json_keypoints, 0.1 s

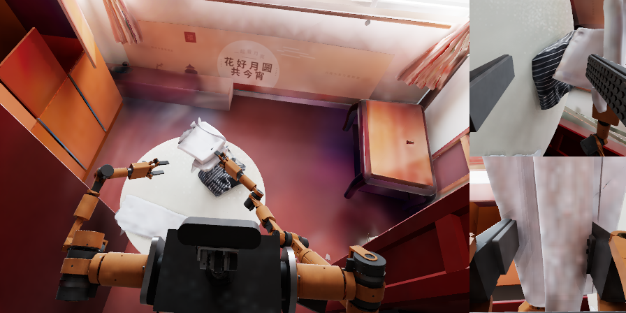R 657 108 194, 68 73 -5, -4 -3 -100, 40. L 574 357 155, 48 -68 -56, 32 -46 83, 66. Camera -105 -31 1421, 52 2 -85, 6 -100 1
{"right": {"points": [574.7, 20.2, 200.3, 657.8, 108.7, 224.4, 655.3, 106.9, 164.2]}, "left": {"points": [516.9, 438.5, 222.4, 587.8, 337.4, 190.8, 560.1, 376.7, 119.6]}}

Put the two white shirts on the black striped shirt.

{"right": {"points": [559.6, -6.1, 175.5, 641.8, 81.8, 176.4, 640.7, 80.8, 156.5]}, "left": {"points": [517.0, 438.2, 222.7, 588.0, 337.1, 191.0, 559.9, 376.6, 119.6]}}
